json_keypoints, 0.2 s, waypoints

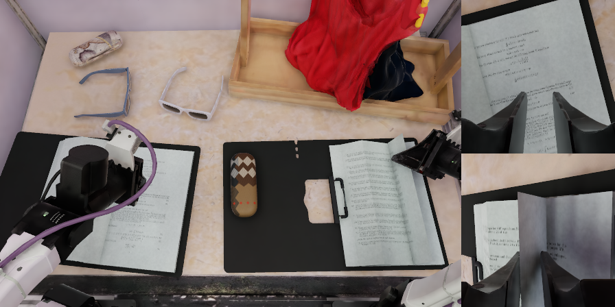R 351 -400 47, 67 47 -58, -1 -77 -64, 18. L 274 206 124, 71 -26 -66, -35 -94 0, 25. Camera 3 -17 841, 41 3 -91, 1 -100 -3
{"right": {"points": [270.7, -456.3, 116.3, 350.7, -385.2, 58.8, 350.4, -414.3, 34.8]}, "left": {"points": [189.8, 237.2, 202.7, 266.5, 184.8, 123.5, 282.2, 226.5, 123.7]}}

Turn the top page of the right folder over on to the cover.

{"right": {"points": [270.9, -456.0, 120.8, 350.5, -387.7, 60.7, 350.5, -410.2, 42.2]}, "left": {"points": [189.7, 237.2, 202.6, 266.6, 184.9, 123.6, 282.2, 226.4, 123.8]}}
